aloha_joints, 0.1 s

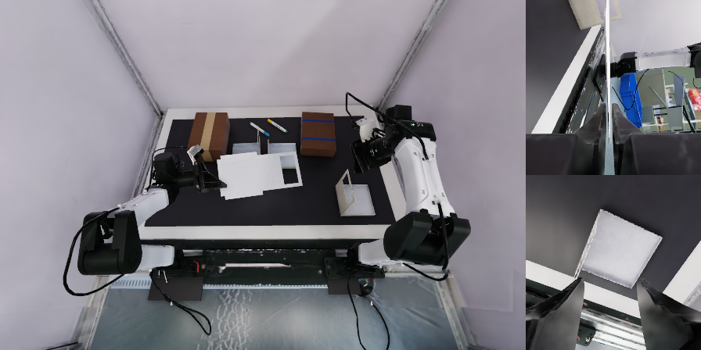R joints -10 84 83 -69 -14 -32, 298 -332 208, 37 18 -91, 43 -90 0, 48. L joints 2 79 32 17 80 -43, 244 146 184, 19 -98 -7, -28 -12 95, 2. Camera -101 -15 855, 49 3 -87, 1 -100 -3
[0.028, 1.383, 0.552, 0.305, 1.393, -0.750, 0.02, -0.170, 1.469, 1.454, -1.200, -0.236, -0.558, 0.51]

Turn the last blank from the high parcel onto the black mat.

[-0.069, 1.615, 0.561, 0.336, 1.382, -0.713, 0.00, -0.170, 1.469, 1.454, -1.200, -0.236, -0.558, 0.53]
